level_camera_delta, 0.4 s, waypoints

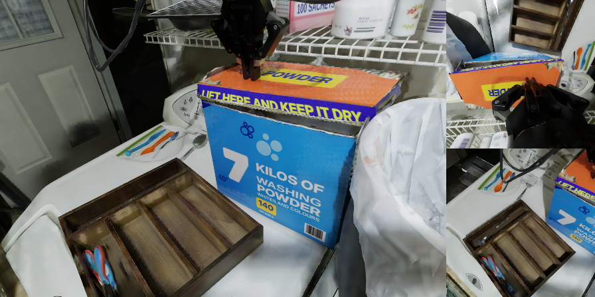R 36 143 434, 7 99 8, -76 0 65, 13. Camera 433, -5 56 82, 100 9 0

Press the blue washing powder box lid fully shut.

R489445487499500500552
